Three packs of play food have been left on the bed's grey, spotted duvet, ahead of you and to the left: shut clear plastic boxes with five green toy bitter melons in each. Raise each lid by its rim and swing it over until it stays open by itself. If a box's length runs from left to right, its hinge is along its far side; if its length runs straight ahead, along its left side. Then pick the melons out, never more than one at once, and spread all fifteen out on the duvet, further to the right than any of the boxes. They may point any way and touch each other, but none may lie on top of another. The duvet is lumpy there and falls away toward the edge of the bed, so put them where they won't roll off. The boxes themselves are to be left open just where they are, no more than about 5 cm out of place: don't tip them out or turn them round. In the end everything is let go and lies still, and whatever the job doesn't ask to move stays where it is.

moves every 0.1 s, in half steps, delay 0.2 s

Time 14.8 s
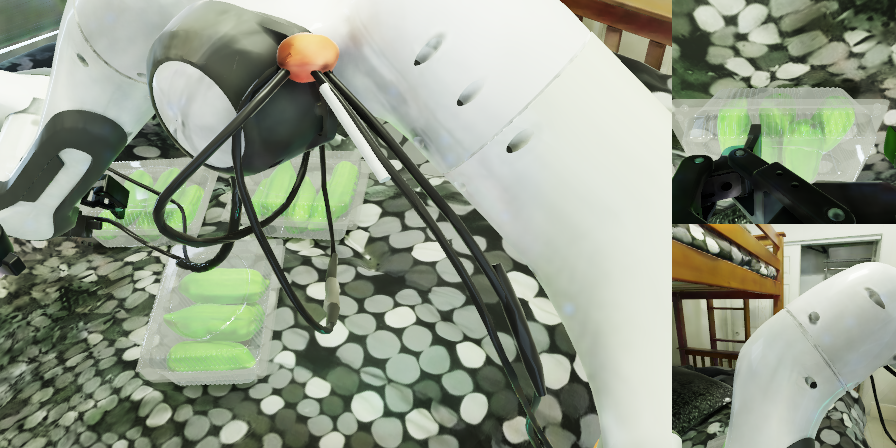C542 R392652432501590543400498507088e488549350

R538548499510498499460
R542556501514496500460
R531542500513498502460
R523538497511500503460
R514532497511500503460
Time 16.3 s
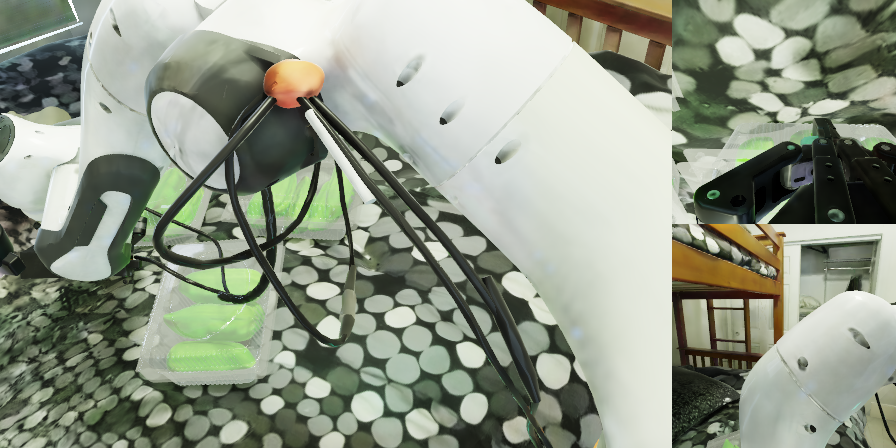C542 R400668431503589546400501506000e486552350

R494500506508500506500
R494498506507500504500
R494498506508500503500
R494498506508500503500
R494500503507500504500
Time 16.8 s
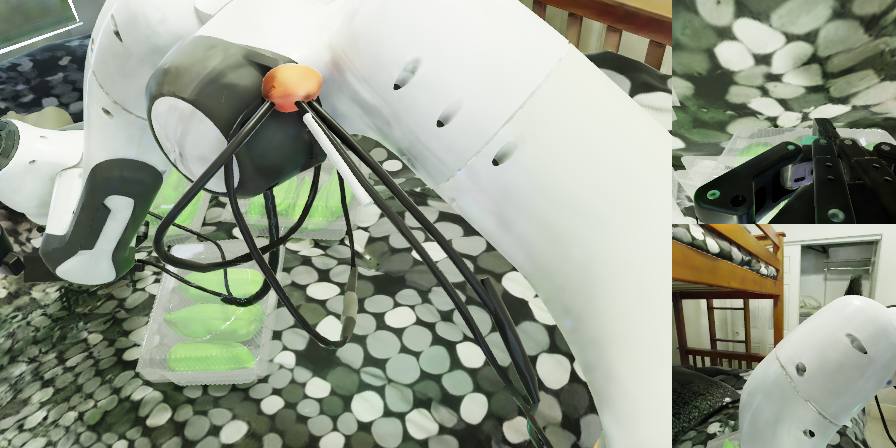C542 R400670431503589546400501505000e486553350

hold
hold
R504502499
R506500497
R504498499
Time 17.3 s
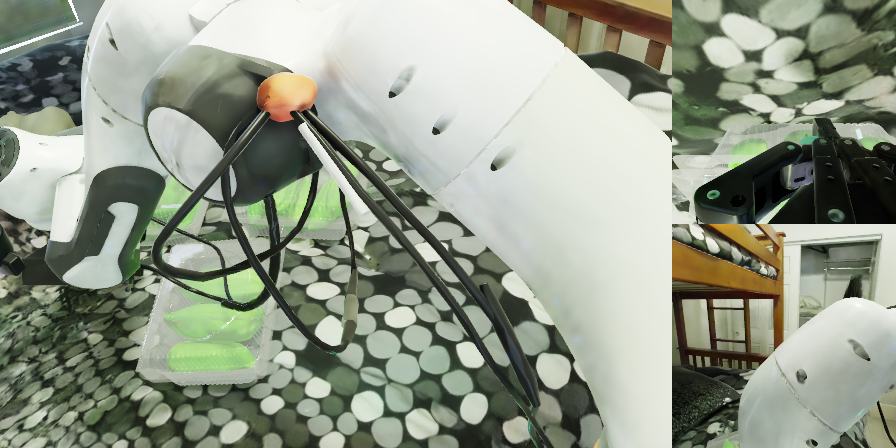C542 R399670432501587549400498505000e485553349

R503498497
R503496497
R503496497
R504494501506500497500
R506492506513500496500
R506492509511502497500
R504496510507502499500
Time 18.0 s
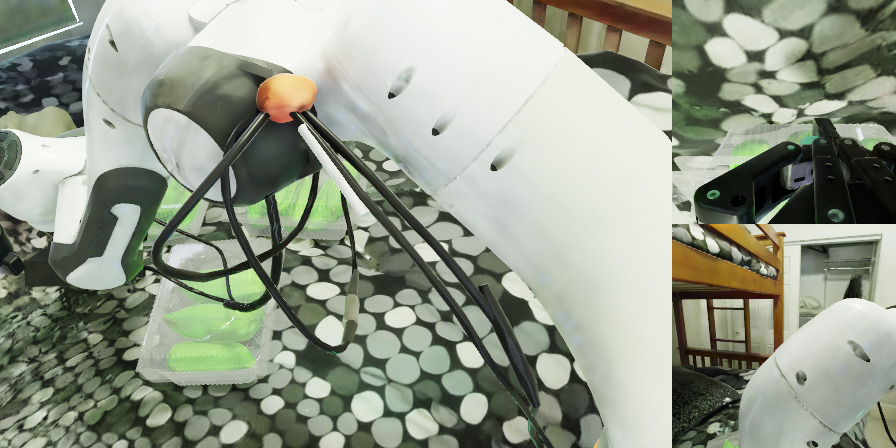C542 R399670432501587550400498505000e485553349

R501496513
R501496516
R500494517
R497492517
R495486518
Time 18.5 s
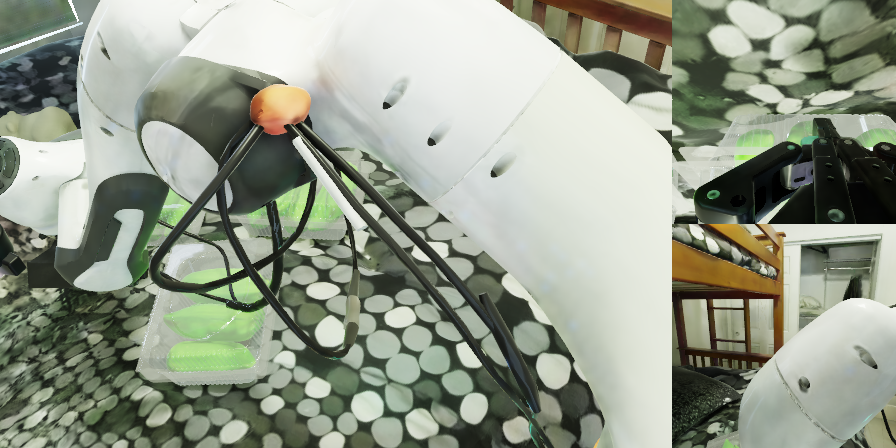C542 R400669434503584554400500506000e484553348

R495478521
R495468524
R495462527
R497448531
R498438533
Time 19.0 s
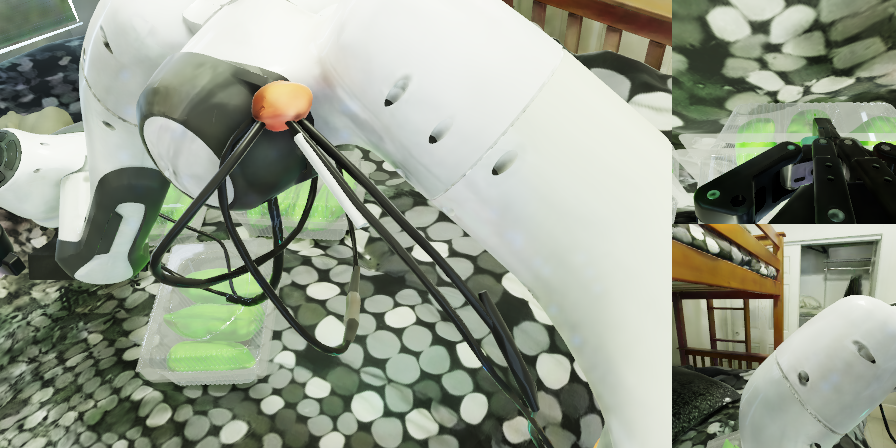C542 R400667436503584554400499507000e485553348

R501426533
R504420530496498496500
R505416531494500494500
R507416535492500494500
R505418543485500496500
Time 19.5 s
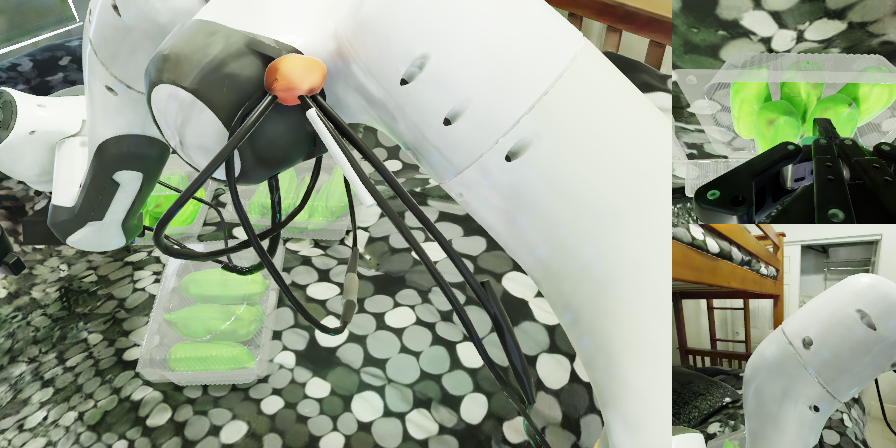C542 R400654443500582557400497506000e488548349

R506422550479500495500
R506430561472498497500
R505436568469498497500
R500448575472498502500
R495460581476496510500
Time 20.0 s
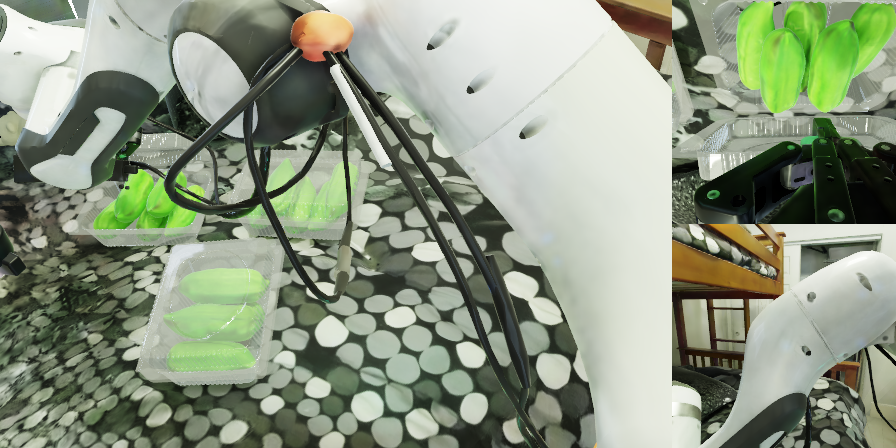C542 R402638453502586551400498507000e492546353

R490480585486494520500
R492492589493494527500
R492500595497492531500
R490502596498492533500
R490510599504490535500
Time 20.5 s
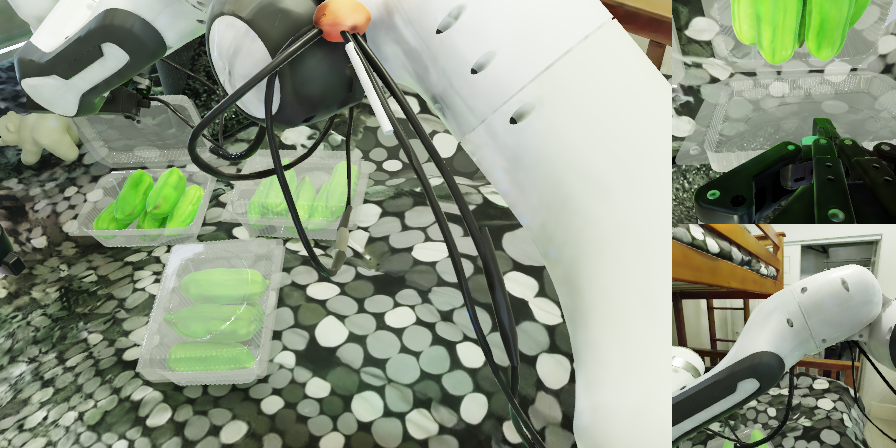C542 R404629468494589545401490506000e497550362

R490516602511488537500
R489518583511490531500
R488526531498492518540
R483528483484494507540
R478526449476492498540
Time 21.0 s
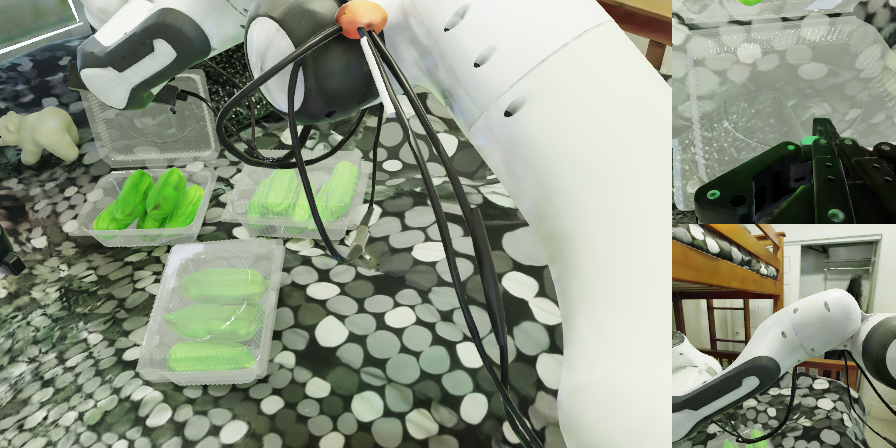C542 R404630484475583550404471501002e501556369

R481526432472492494540
R491530428469494491540
R498532426468494490540
R502528428469494488532
R504524432470494490523
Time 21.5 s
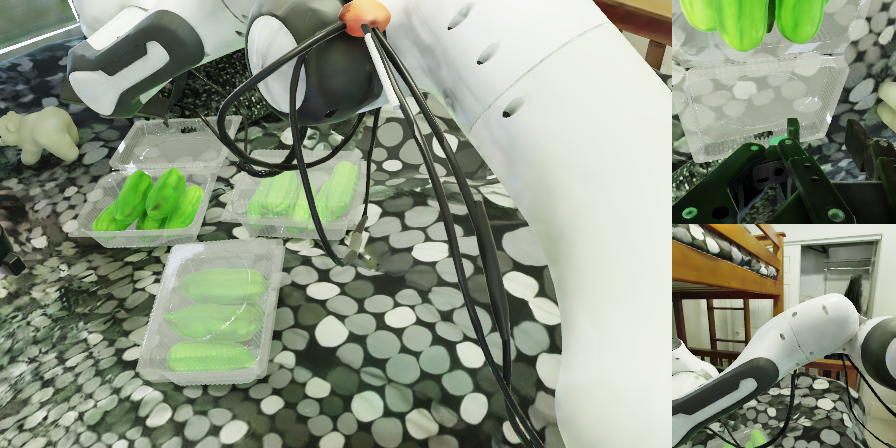C542 R401636476475588540404471502043e501558369

R505518439473494490514
R506508458479496493505
R508504465480496494500
R508504468482496495500
R507502470483496494500
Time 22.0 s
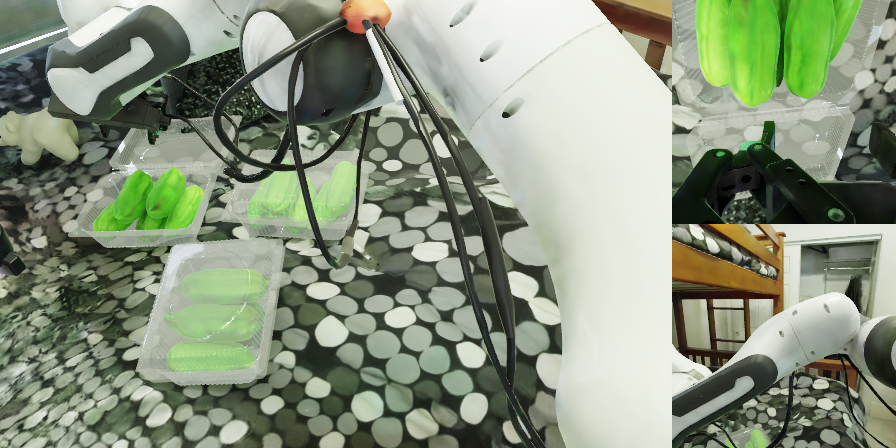C542 R400641466479593529403477504071e500557368

R506502472485496496500
R505500473485496496500
R503500472483496497500
R503500472483494497500
R502498479486494497500
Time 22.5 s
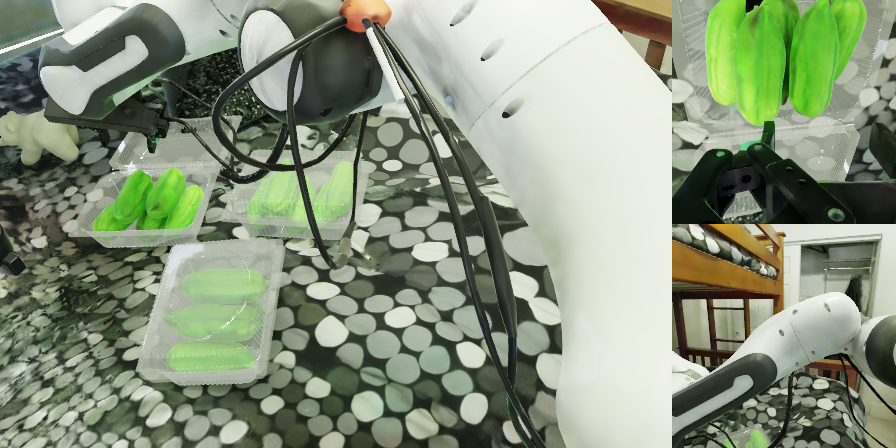C542 R400643462481595525402479505071e500557368

R503496486487496498500
R503494492490496498500
R503494492492496500500
R502494493492496500500
R502494493492496500500
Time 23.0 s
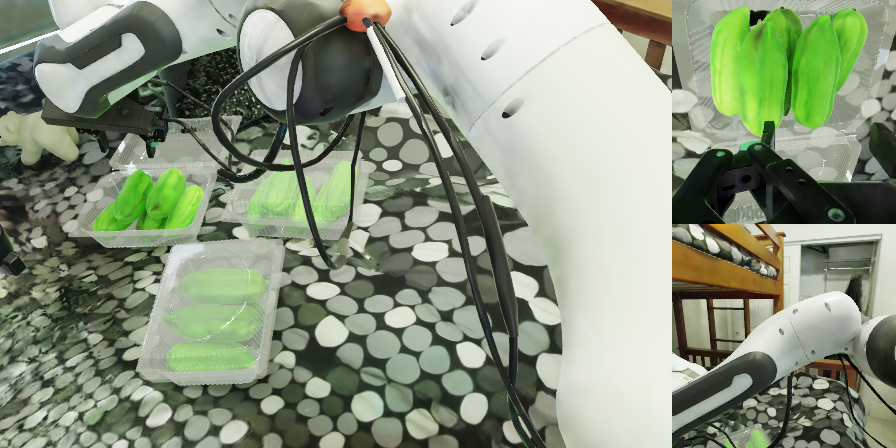C542 R400644460482596522402481505071e499557368

R503494494492498500500
R501496499
hold
R500504503
R500508503
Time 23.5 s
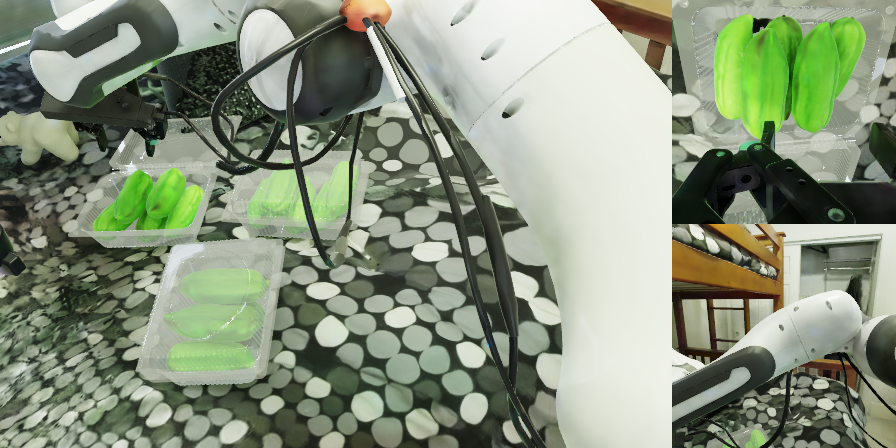C542 R400642458483597518402481504071e499557368

R500508503
R500506503
R497502503
hold
hold
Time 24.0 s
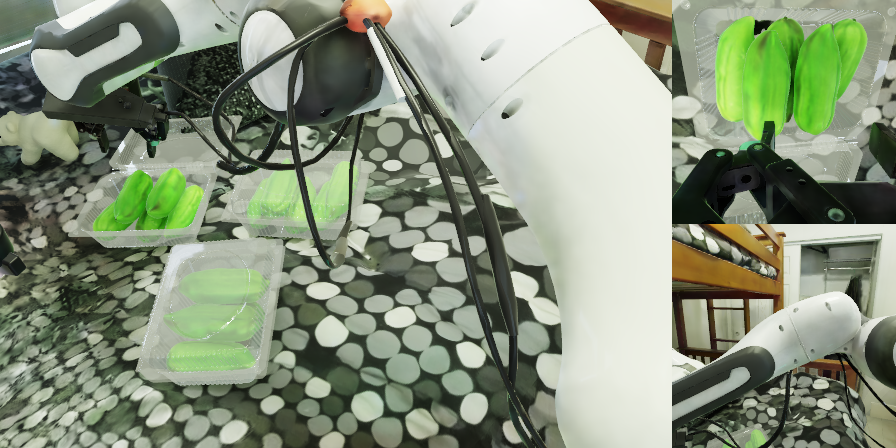C542 R401643459482597517402481505071e499558368

hold
hold
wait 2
R518514502496500501492
R535528505491502503492
R551542506487502504494
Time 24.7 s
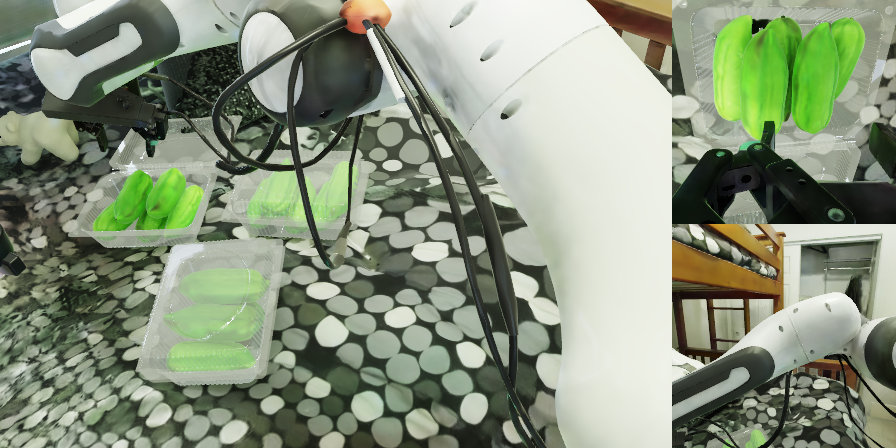C542 R400643459482597517402481505070e500558368

R561550505484504504500
R549558502486504505500
R535562499489502505500
R511568495493502504500
R496572493
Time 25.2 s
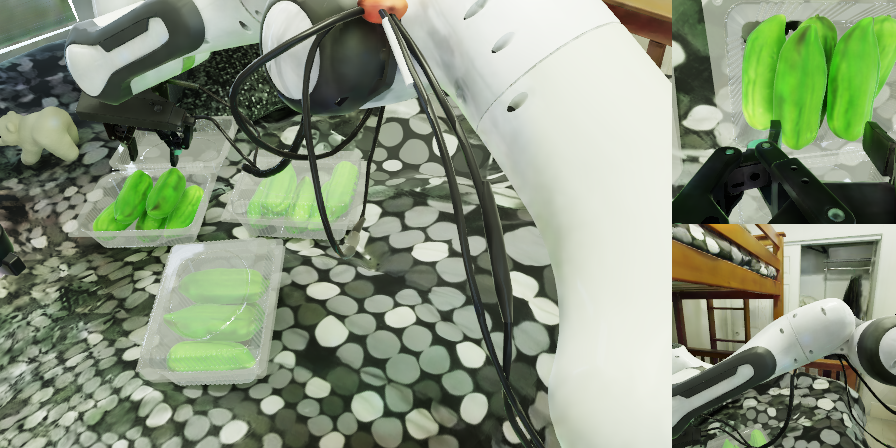C542 R409651461482598510402481508063e503560372

R485566493
R480556500
R480538505
R482526507506500503500
R484512510506500503500
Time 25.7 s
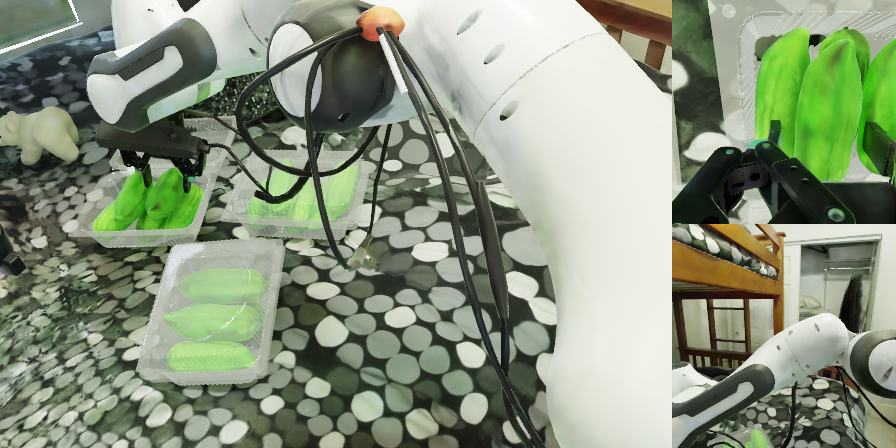C542 R411664459481598506402481509063e503565374

R489504508506500503500
R491500508
R494500508
R493500507
R493500507
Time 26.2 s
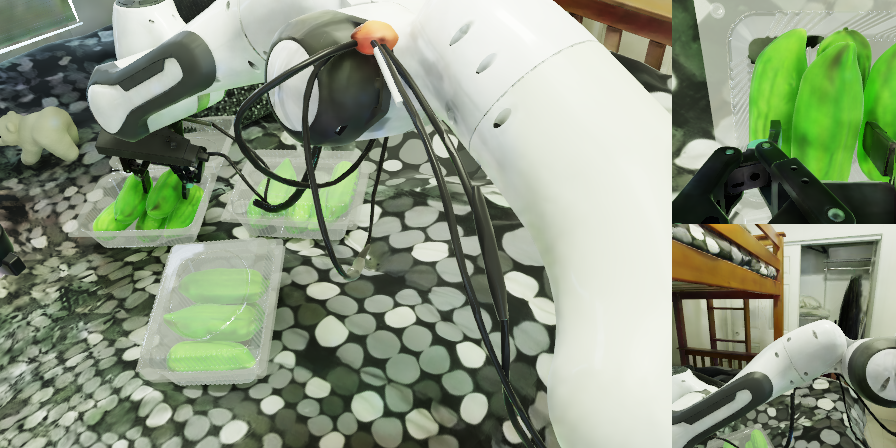C542 R409666459481598506402480509063e503568374

R496502504504500501460
R499502504503500500460
R501502501501500499460
R503502503501500499460
R501500501501500499460
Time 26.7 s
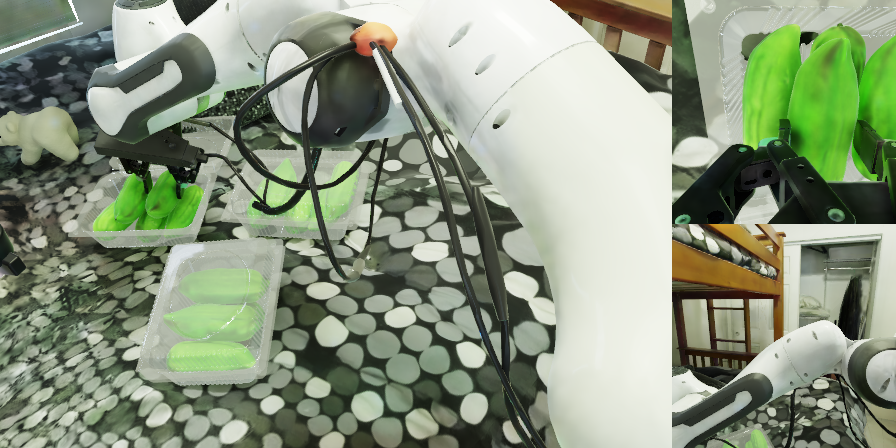C542 R408666460479598508403479509050e502569373

R501500501501500499460
R501500501500500500460
hold
hold
hold
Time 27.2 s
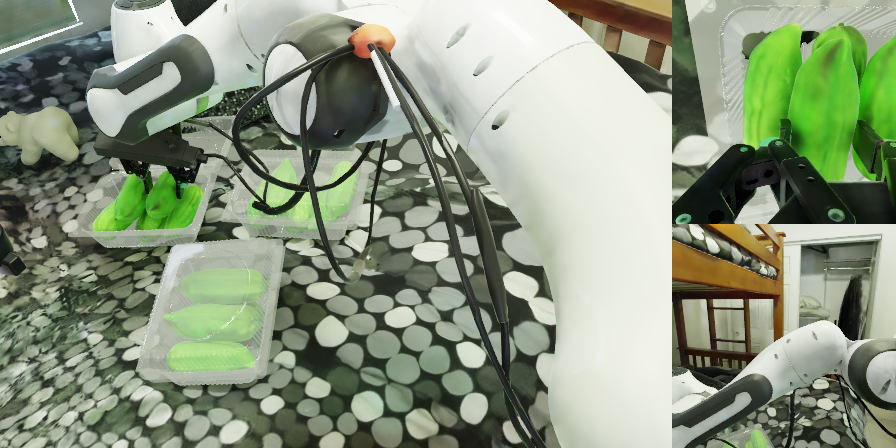C542 R408666460480598508403479509049e502568373

hold
R503490500
R501480501
R503442500
R503404500
R503372497
R507358487
R512356478493500496490
R515360472490500496490
R516402471490500496490
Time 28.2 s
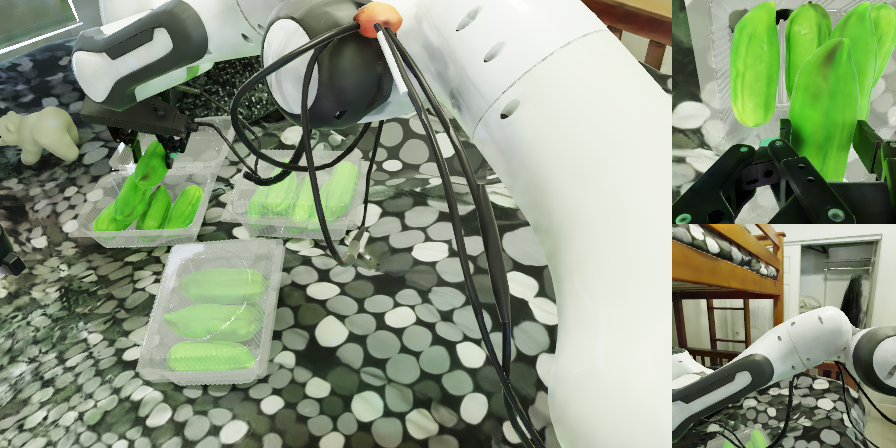C542 R407650464478597512403477508049e503562372

R516444471490500496490
R515480472490500496490
R513498473490502496490
R512500475492502497490
R510498476492502497490
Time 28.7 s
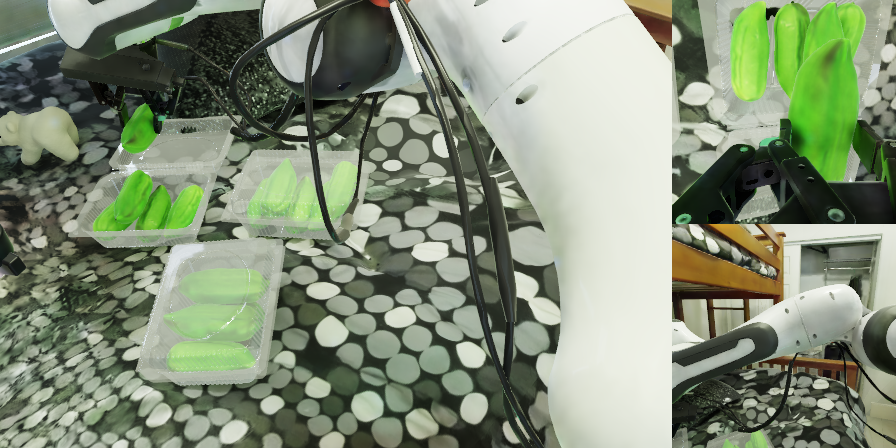C542 R407635464479597512403478508049e504555371

R509496477493502498490
R509492483494502500490
R506490489
R506492494
R503496497
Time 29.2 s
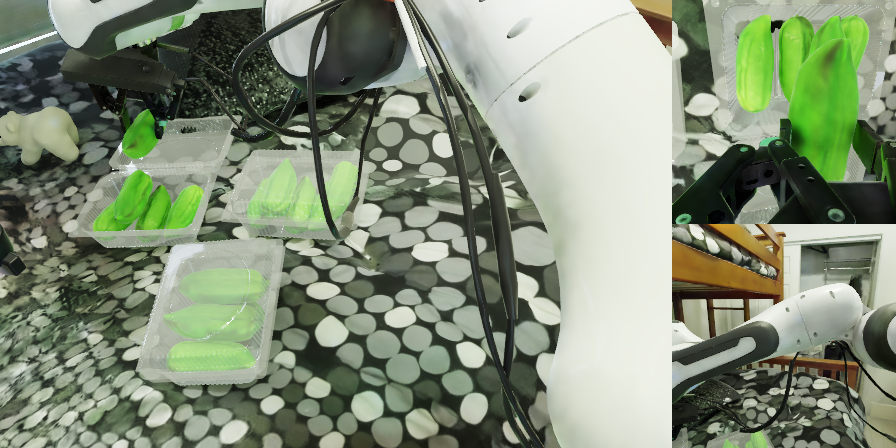C542 R408636461479597509403479508049e505554371

hold
hold
hold
R499502504
R499500504
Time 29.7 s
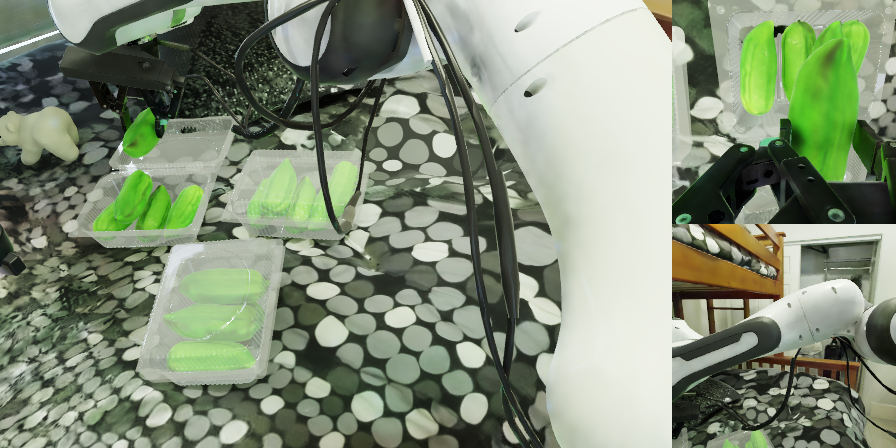C542 R409635460480598508403479509049e506552371

R499500504
R496500504
R496500504
R496500504
R500500506e499504501
R513504513501496499490e503500503
R534508523503490497490e511496506
R559514535504484496490e523488509
R586522545506476494490e534478512
R612526553506472494490e544468513
R635528556507468493490e554458512
R656528555509464492490e562450509
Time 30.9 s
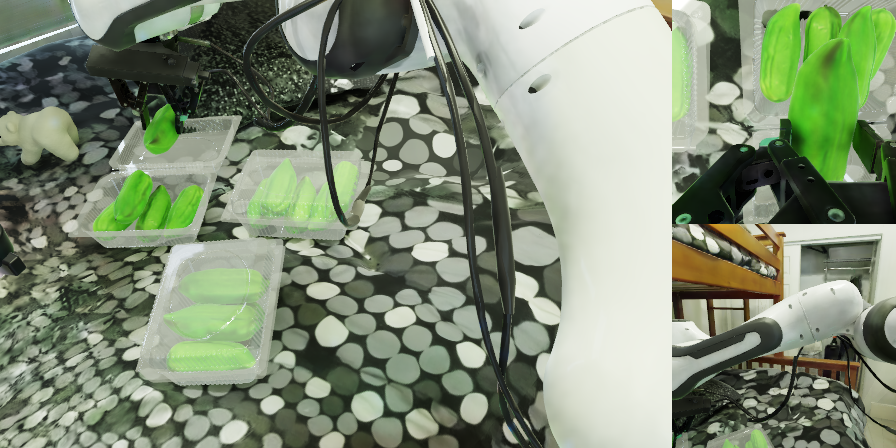C542 R417637465481598508402481503049e509552372

R673528549509462492490e568442507
R689530542507460490490e571438501
R705530533507458490490e574434495
R716530524507458490490e575432491
R723530512507458490490e577432487
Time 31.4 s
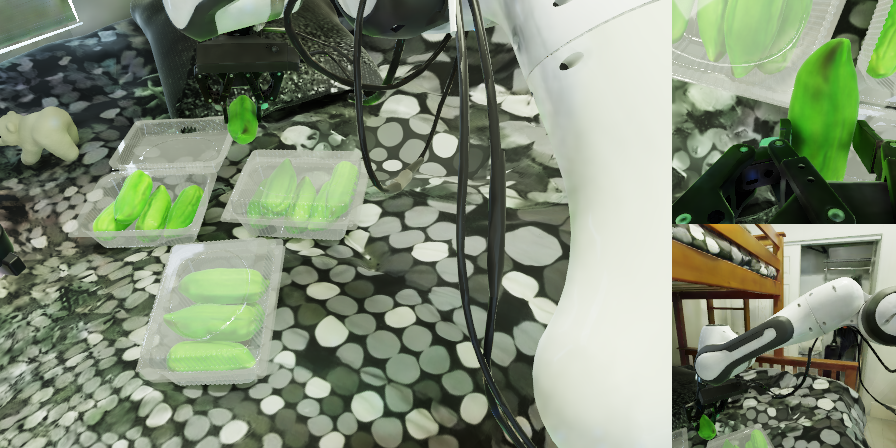C542 R449644478485599507402486483049e520546375

R728528499507458490490e575432480
R728524485506458492490e574432476
R722522474506460492490e570434471
R713518461506462492490e566438467
R700516451504464493490e560440464
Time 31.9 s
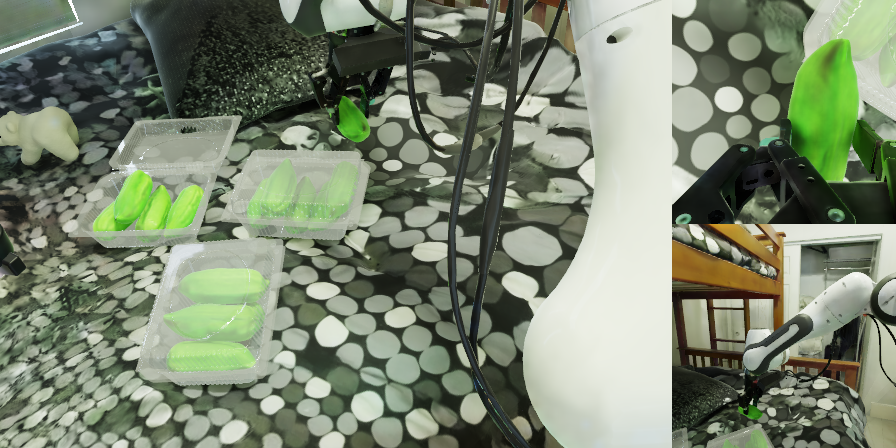C542 R494651482490599506408493462049e535537375

R685512443506466494490e553444463
R665508440506468494490e547450462
R644506441506470494490e540454464
R620502445504474496490e533460465
R594500453506476497490e524468471
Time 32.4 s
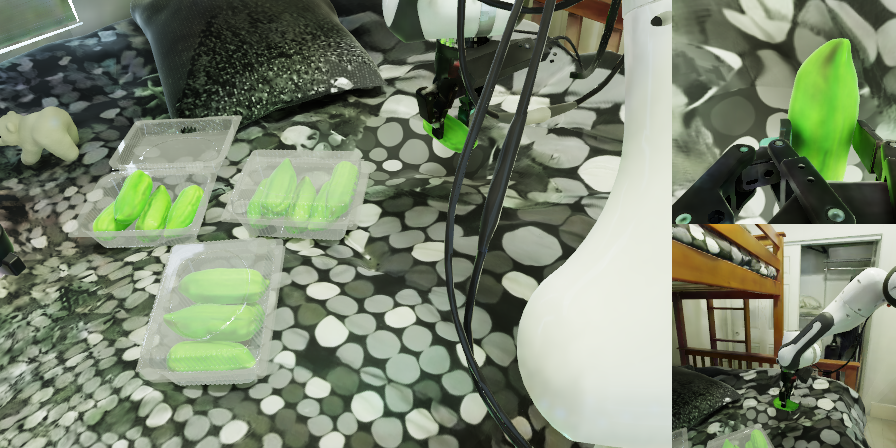C542 R534656474493600505416497447049e547529371

R568496464506480497490e517474475
R540494478507484499490e510480482
R514492492506488500490e503486486
R499490501506490500490
R493490507506490500490
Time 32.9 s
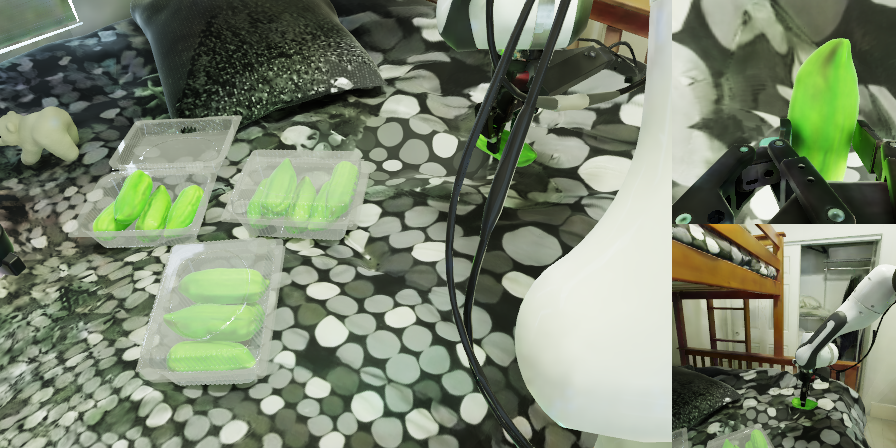C542 R552658466494600504420498440049e552524367

R493490510506490500490
R493492510506492500490
R491492511506492500490
R493492510506494500490
R493494507503496500490
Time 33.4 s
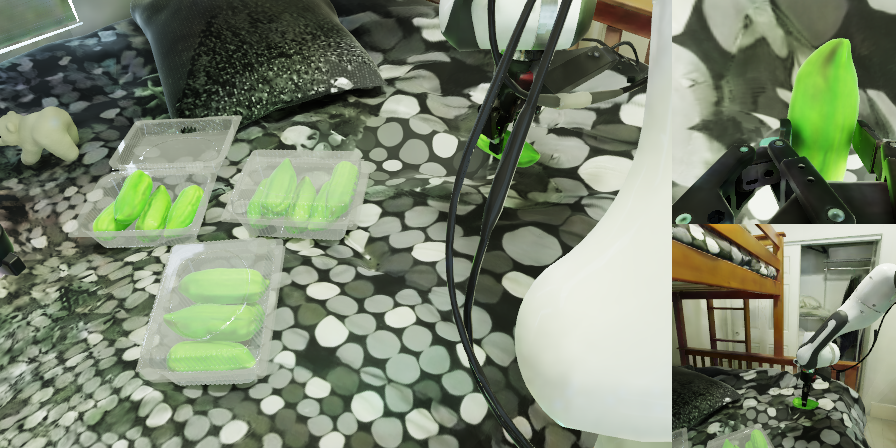C542 R552658465494600505421498438049e552523366

R494498503
hold
hold
hold
hold
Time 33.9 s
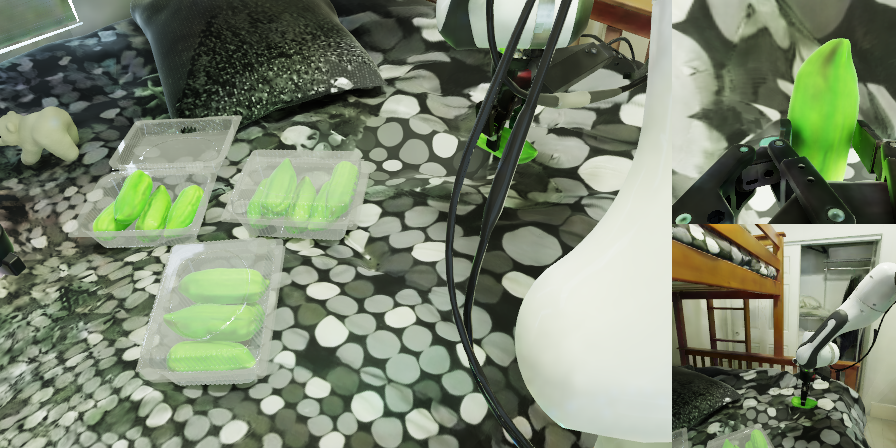C542 R551657466494600506423499437049e552523366

R503518500
R503536500
R501554501
R501568504
R501574507
R501576510
R501568513
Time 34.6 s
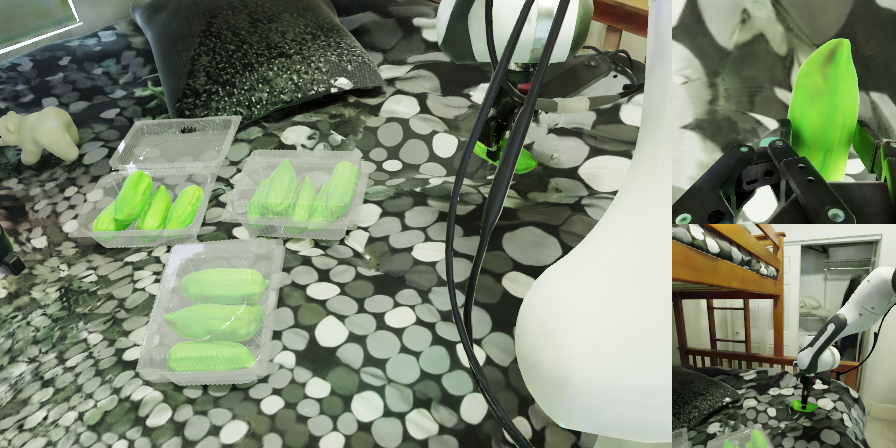C542 R551662465494600506423499437049e552525368

R500558514
R500546517
R500536520
R498524521
R498518521
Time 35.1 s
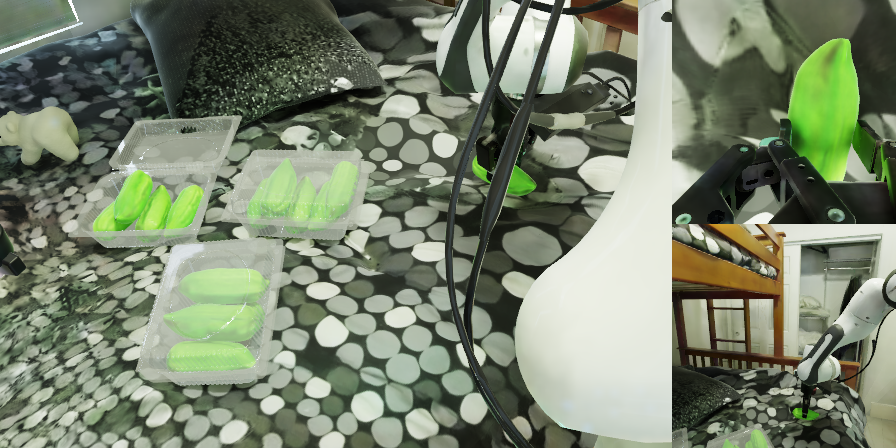C542 R552672464494600506423499437049e552530372

R498514521
R497512520
R498514518500498500514
R498514516500498500511
R498512510500500500511
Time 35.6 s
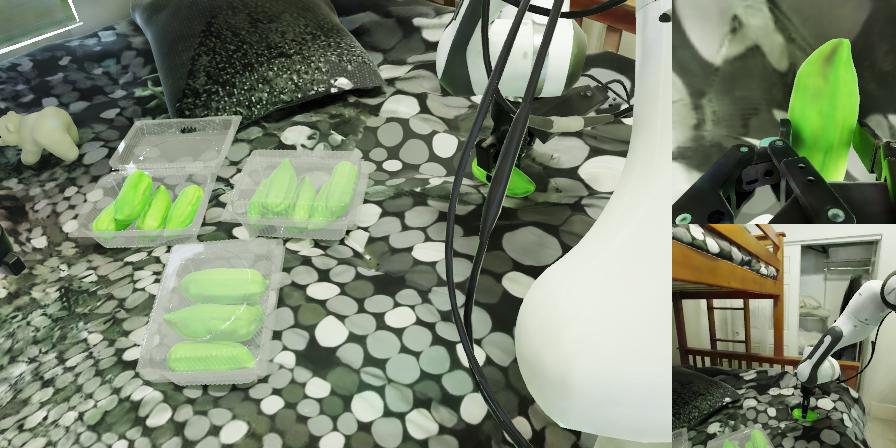C542 R552673465494600506423500437049e552531373

R500506506500500500505
hold
hold
R500496497
R501496496
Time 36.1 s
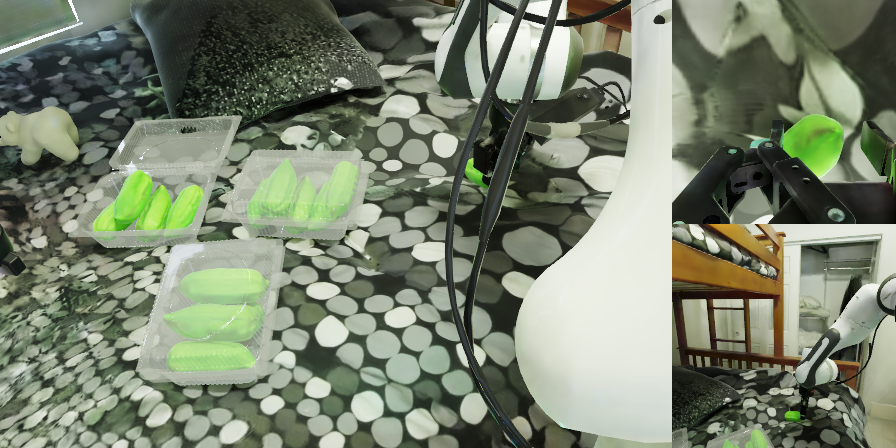C542 R552675467494600507423500436060e552533375

R501498496
R501498496
R501498496
R501468496
R500438494
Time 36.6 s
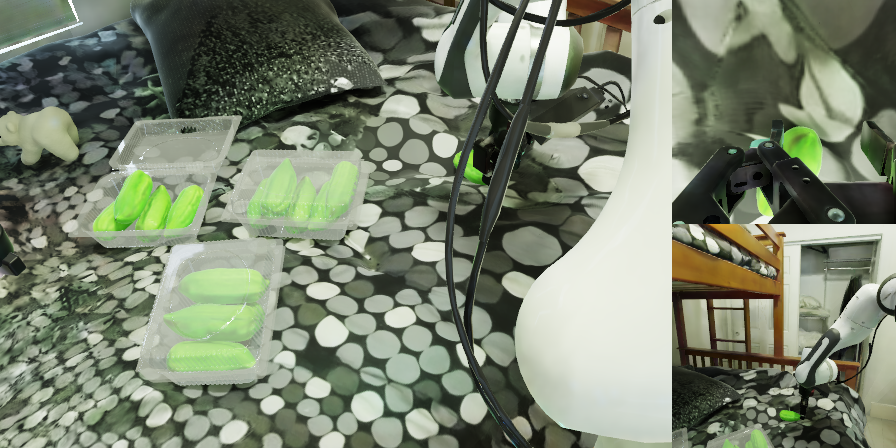C542 R551675467494600507423500436060e552532374

R500408494500500500511
R500390489497500500511
R500414480494500500508
R502446473
R503478472
R503496472
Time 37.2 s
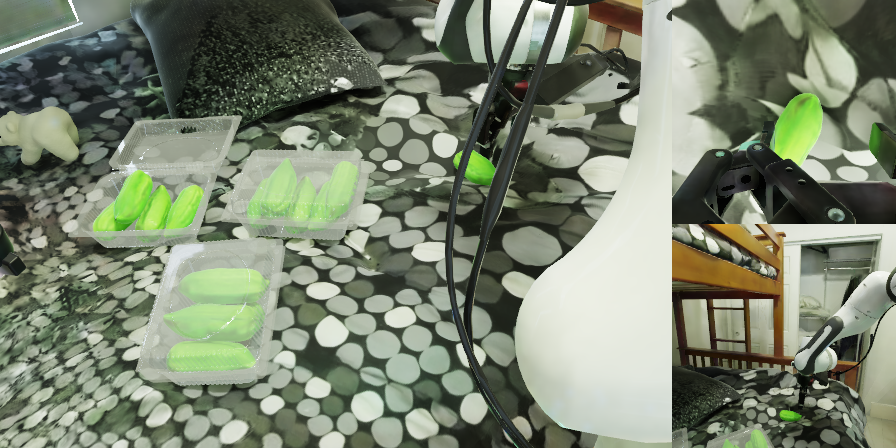C542 R551661470493599509423501436071e552527370

R503500475
R505498479
R504494485
R503492489
R504492493
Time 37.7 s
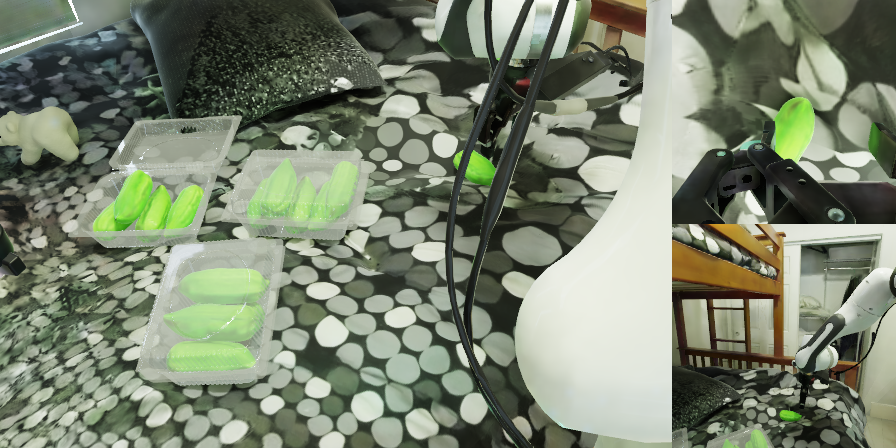C542 R551661467493600507423499436070e552525368

R504494496
hold
hold
hold
hold
